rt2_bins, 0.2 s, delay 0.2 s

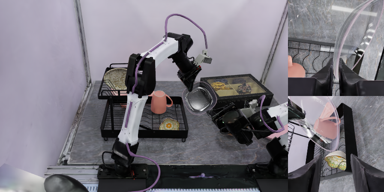R 161 -71 173, 98 16 -13, -2 -57 -82, 46. L 300 7 226, -4 -59 -81, -97 -16 16, 6. Camera -625 226 790, 83 -1 -55, 0 -100 0

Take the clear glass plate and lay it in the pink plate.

0 128 128 128 127 128 128 117 128 128 128 128 128 128 255
